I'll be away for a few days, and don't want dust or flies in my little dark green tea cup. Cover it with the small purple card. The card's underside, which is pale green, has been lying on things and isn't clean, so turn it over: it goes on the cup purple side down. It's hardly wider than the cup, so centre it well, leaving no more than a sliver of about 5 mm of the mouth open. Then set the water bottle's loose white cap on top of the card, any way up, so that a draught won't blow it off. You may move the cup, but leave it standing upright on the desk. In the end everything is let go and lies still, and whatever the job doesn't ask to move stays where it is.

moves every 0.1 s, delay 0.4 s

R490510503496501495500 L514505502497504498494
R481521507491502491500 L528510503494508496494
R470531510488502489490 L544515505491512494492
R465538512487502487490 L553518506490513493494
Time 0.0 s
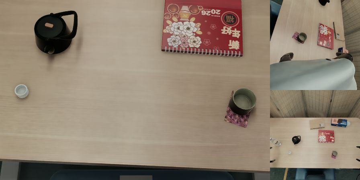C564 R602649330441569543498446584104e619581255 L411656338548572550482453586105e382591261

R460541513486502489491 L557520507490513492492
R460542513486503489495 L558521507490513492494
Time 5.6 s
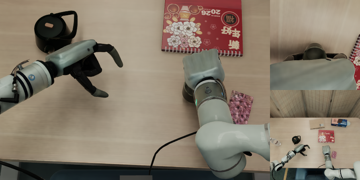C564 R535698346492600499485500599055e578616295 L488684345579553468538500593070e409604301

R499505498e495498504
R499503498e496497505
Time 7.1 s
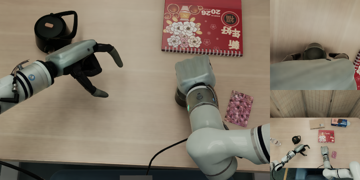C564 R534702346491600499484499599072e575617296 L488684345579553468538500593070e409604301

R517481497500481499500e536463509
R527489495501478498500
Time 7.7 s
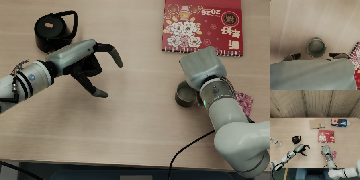C564 R539693345492600498464498593072e587604298 L488684345579553468538500593070e409604301

R529508491501476498500
R530511490501476497500
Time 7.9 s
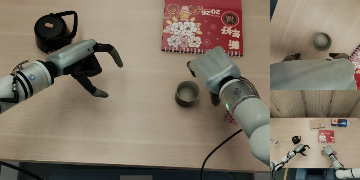C564 R545693343491600497450498586072e595597296 L488684345579553468538500593070e409604301

R528512489501476497500
R523513491501477497500
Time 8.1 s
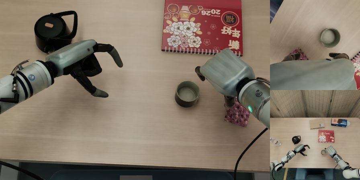C564 R551694342492600496437498578072e600593293 L488684345579553468538500593070e409604301

R516514492502477498500
R506513494501481500500
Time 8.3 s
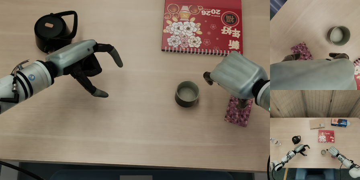C564 R557696340493600495425498567072e602591292 L488684345579553468538500593070e409604301

R501512494500484500500
R497507496500491500500
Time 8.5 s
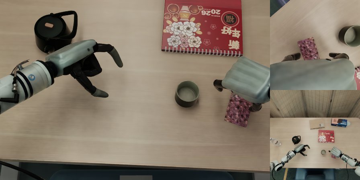C564 R563698339496600495416500555072e601592292 L488684345579553468538500593070e409604301

R496503497500496500500
R497501498
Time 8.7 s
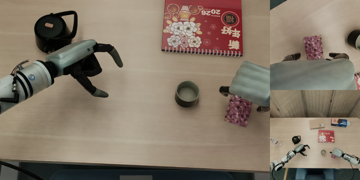C564 R566701338497600495410500543072e599596293 L488684345579553468538500593070e409604301

R498501499
R499501498
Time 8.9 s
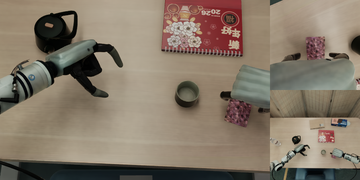C564 R566702337498600495407500536072e597599293 L488684345579553468538500593070e409604301

R499501498
hold
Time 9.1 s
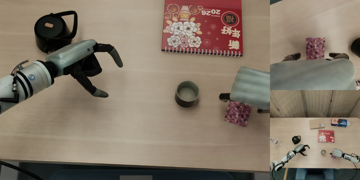C564 R565702337498600495406500535072e597599293 L488684345579553468538500593070e409604301

hold
hold
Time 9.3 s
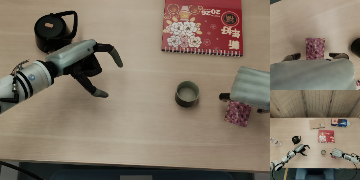C564 R565702337498600495406500535072e597600293 L488684345579553468538500593070e409604301

hold
R500504500500500500490
R500508501500500499490
R500509499
R501508500
R501507500
R500506499
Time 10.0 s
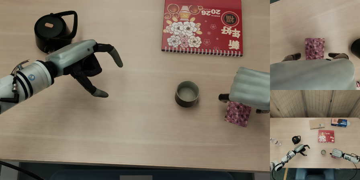C564 R565704337498600495406500535065e596601293 L488684345579553468538500593070e409604301

R500505499
R500504499
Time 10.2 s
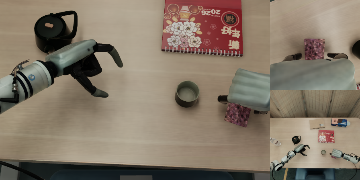C564 R565706337499600495406501535065e596602293 L488684345579553468538500593070e409604301

R500504499
R501502499
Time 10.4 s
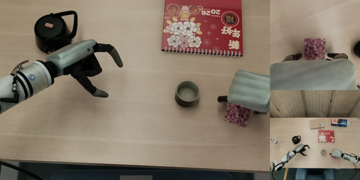C564 R565707338499600495406500535064e595604292 L488684345579553468538500593070e409604301

hold
hold
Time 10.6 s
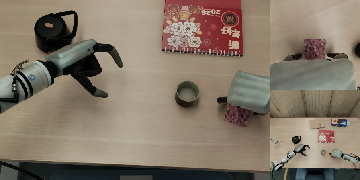C564 R565707338499600495406500535064e595605292 L488684345579553468538500593070e409604301

hold
R501501500
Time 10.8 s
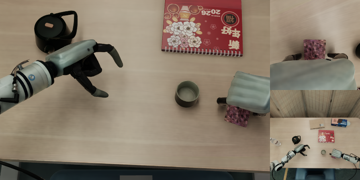C564 R565708337499600495406500535064e594606292 L488684345579553468538500593070e409604301

R501502500
hold
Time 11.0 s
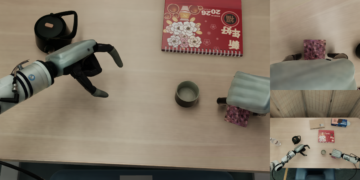C564 R565708337499600495406500535064e594606291 L488684345579553468538500593070e409604301

hold
hold
hold
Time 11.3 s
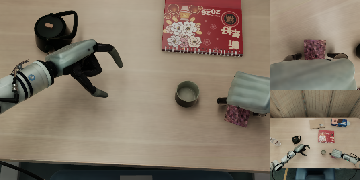C564 R565708337498600495406500535064e594606291 L488684345579553468538500593070e409604301

hold
hold
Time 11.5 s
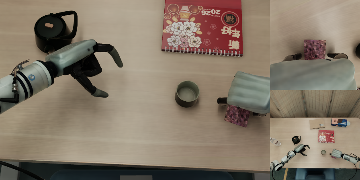C564 R565708337498600495406500535064e594606291 L488684345579553468538500593070e409604301

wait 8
R500501500
R500501500500500500491
R500502500500500500491
R499502500500500500493
R498502500
R498500499500500500495
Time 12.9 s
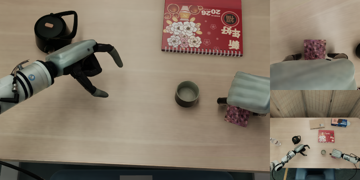C564 R566708337498600495406500535060e594606291 L488684345579553468538500593070e409604301

hold
R498500500500500501494
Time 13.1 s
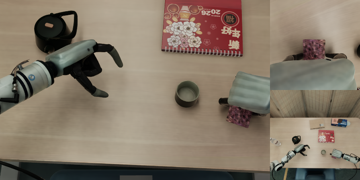C564 R566708337498600495406500535054e594606291 L488684345579553468538500593070e409604301

R498500500500500501494
R498500500500500500494
